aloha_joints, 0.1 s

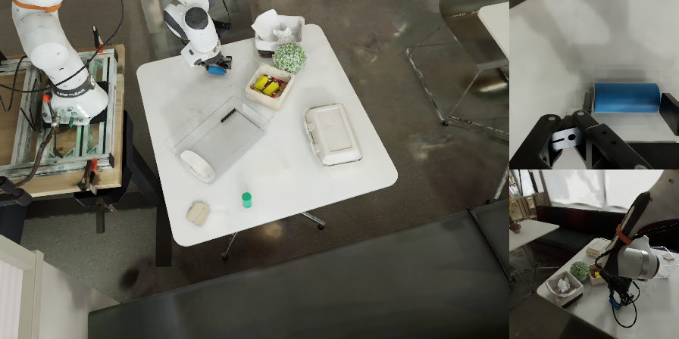R joints 21 27 -3 -139 70 166 58, 456 131 28, 9 26 -96, 95 -30 1, 67. Camera 497 -901 1200, 4 45 -89, 99 -12 -2
[0.366, 0.466, -0.044, -2.420, 1.217, 2.893, 1.008, 0.76]

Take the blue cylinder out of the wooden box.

[0.365, 0.459, -0.041, -2.429, 1.224, 2.896, 1.001, 1.00]
